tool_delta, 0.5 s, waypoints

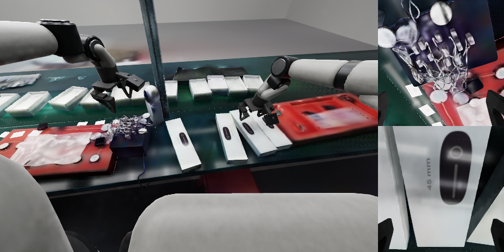R 277 439 487, -5 98 17, -96 0 -27, 89. L -247 305 420, 0 100 0, -30 0 -95, 89. Base. Camera 519, -1 72 70, 100 1 0

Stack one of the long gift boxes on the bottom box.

R510501551501501500500 L500500500500500500500 B500500500
